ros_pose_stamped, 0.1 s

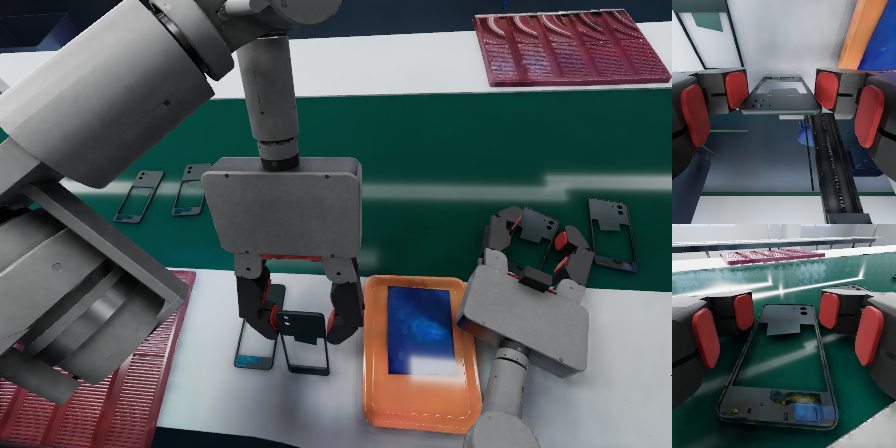R 594 -217 18, 89 -40 -21, -41 -91 -1, 61. L 341 219 97, -45 0 -89, -5 -100 3, 54. Camera 250 113 615, 48 13 -87, 9 -99 -10
right_pose: {position: {x: 0.5937, y: -0.2166, z: 0.0185}, orientation: {x: 0.760, y: -0.169, z: 0.614, w: 0.128}}
right_gripper: {position: 0.0614}
left_pose: {position: {x: 0.3413, y: 0.2186, z: 0.0973}, orientation: {x: 0.973, y: -0.025, z: -0.230, w: 0.009}}
left_gripper: {position: 0.0542}

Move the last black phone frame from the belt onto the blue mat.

right_pose: {position: {x: 0.5936, y: -0.2170, z: 0.0171}, orientation: {x: 0.759, y: -0.169, z: 0.615, w: 0.128}}
right_gripper: {position: 0.0514}
left_pose: {position: {x: 0.3458, y: 0.2189, z: 0.0959}, orientation: {x: 0.973, y: -0.022, z: -0.230, w: 0.009}}
left_gripper: {position: 0.0436}
